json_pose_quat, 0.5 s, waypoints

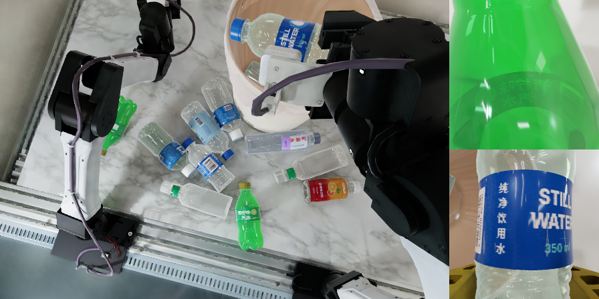R 369 -74 399, 79 26 -55, 54 13 83, 54. L 640 314 88, 93 36 -6, 36 -93 -7, 56. Camera 143 8 759, 16 4 -99, 24 -97 0
{"right": {"position": [0.369, -0.074, 0.399], "rotation": [0.270, 0.531, 0.703, 0.388], "gripper": 0.054}, "left": {"position": [0.640, 0.314, 0.088], "rotation": [0.152, -0.719, -0.107, -0.670], "gripper": 0.056}}

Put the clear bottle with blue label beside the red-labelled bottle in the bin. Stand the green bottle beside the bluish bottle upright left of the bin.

{"right": {"position": [0.462, -0.069, 0.311], "rotation": [0.263, 0.552, 0.739, 0.283], "gripper": 0.047}, "left": {"position": [0.639, 0.320, 0.070], "rotation": [0.155, -0.716, -0.116, -0.670], "gripper": 0.050}}
